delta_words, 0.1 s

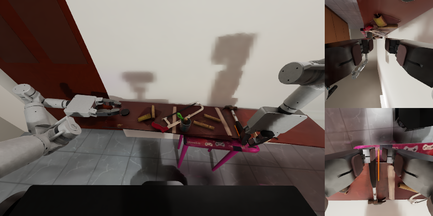R 503 594 302, 0 100 1, -98 0 18, 31. L -289 497 504, 98 20 8, -7 -5 100, 48. Base. Camera 633, 0 70 71, 100 0 0

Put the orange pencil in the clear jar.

R down 8 close 1 L right 0 close 2 B500500500
